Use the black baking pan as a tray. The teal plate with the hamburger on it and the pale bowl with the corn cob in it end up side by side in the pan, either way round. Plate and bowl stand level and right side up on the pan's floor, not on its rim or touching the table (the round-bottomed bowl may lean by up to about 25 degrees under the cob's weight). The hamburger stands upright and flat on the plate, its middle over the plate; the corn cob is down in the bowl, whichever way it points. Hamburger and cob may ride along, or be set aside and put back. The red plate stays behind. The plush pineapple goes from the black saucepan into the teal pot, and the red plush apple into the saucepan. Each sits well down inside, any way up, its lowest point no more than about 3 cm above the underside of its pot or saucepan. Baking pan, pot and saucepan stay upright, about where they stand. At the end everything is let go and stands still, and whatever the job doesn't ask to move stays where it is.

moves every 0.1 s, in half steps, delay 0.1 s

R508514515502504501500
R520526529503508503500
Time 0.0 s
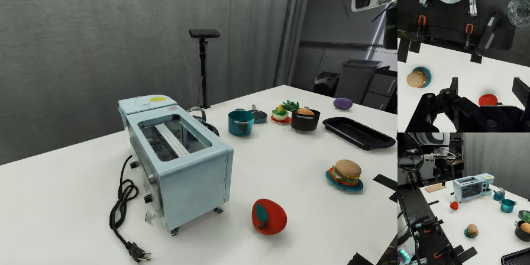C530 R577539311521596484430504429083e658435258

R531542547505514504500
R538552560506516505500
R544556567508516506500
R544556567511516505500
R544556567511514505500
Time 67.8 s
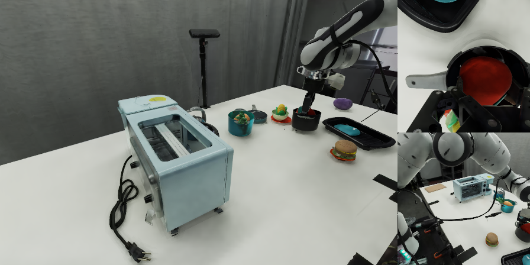C530 R619599450499600500443500418068e633480343

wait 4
R501502498498500499514
R501502498498500499513
R501502498498500499513
R501502498498500499507
hold
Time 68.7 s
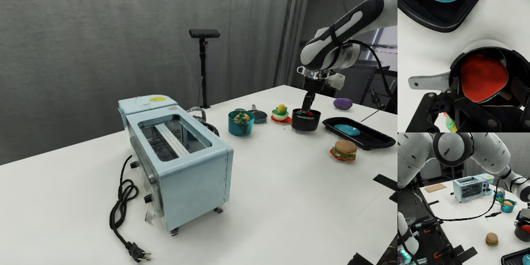C530 R619599450499600500443500418081e633480343

hold
hold
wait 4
R503474493499500497500
R508446484495500496500
R501422489500502496500
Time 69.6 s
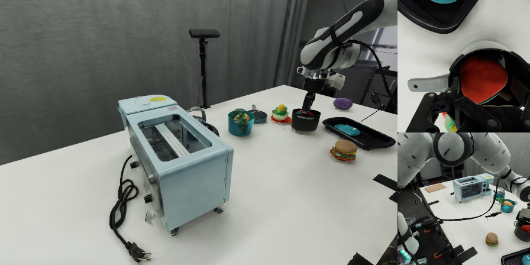C530 R619599449499600499443499418080e633480343

R496402498503502495500
R474412514514508493460
R455430525521516492460
R461460517519514493460
R453480520522518490460
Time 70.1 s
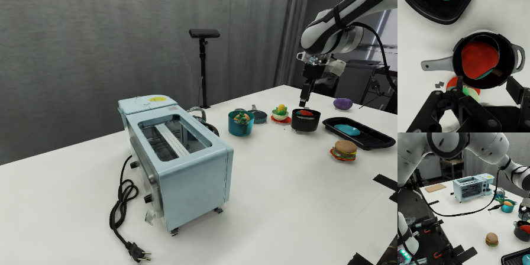C530 R614585452499600504440502420064e632475340

R450488523527520488460
R440494529533524487467
R434500529535526487476
R453504520527520488485
R465516519525518489493
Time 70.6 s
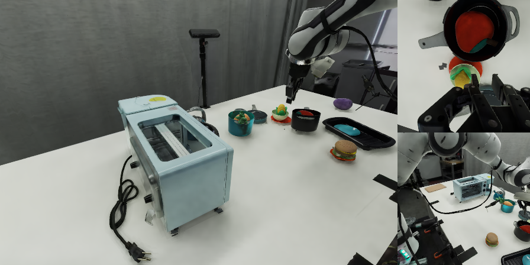C530 R599583456505598520431518430019e624475337

R476522522524516491500
R483524523522516490500
R484524521521514492500
R484518519519512493500
R487514518516510494500
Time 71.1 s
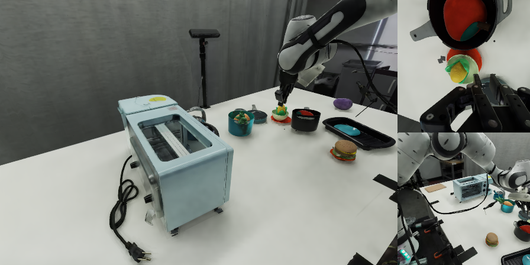C530 R594587458510596527427525437019e618478336

R490508517516508494500
R491506520516508494500
R491506520516506494500
R491506520514506493500
R493504521513506495500
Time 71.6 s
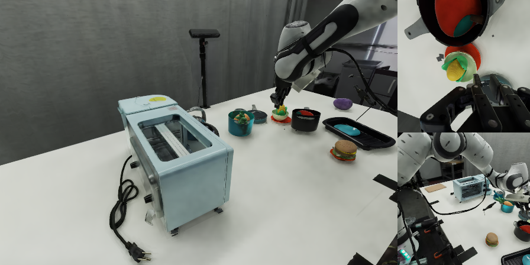C530 R591589459512594532425530441019e614480336

R495502520511504496500
R498498519511504496500
R503496517509502495500
R503494517508502497500
R502494514508502497500
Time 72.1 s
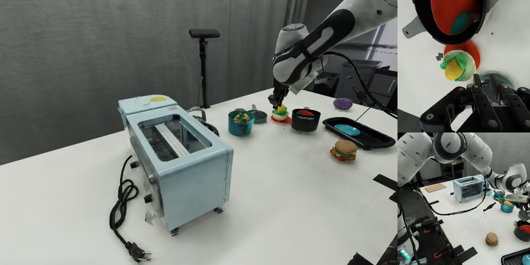C530 R590590460513593533424531443019e613482336

R502496514508502497500
R501498512508502497500
R499500506
hold
hold
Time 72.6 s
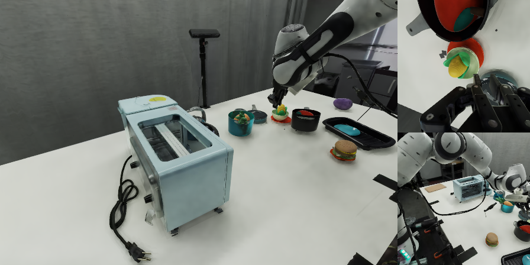C530 R590590461515592536424534445019e612482335

hold
hold
hold
hold
hold
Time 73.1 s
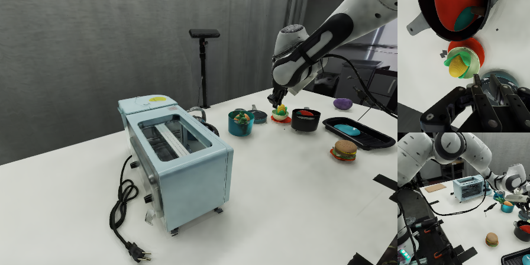C530 R590590462515592537424535445019e612483336

hold
R501520512501492503500
R502542523502488505500
R506560529500486504500
R509568533500488504500
R508568535498490504500
R505564531497494503500
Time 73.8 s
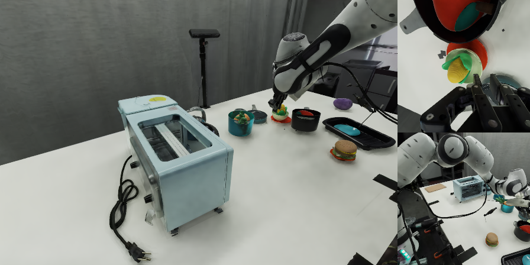C530 R592598465513591539426535442019e613488339

R500558529497494503500
R496552527
R496534514497496501500
R497514501496498498500
R496502498
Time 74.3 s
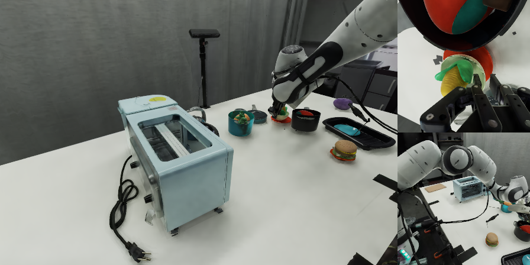C530 R594607467513591538427535442019e614496342

R496496498
R499496497
hold
R500500496496498500481
R500500496496498500481
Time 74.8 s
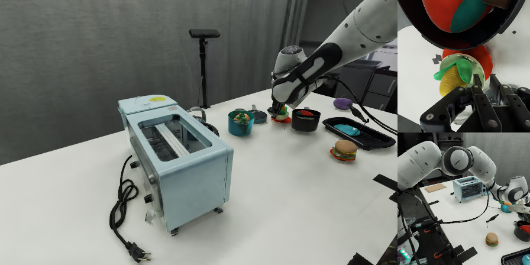C530 R593607468513591538427535442017e614496342

R499500497497498501484
R499500497497500501493
R499500497499500502495
R498500499499500502495
R498500499499500502495
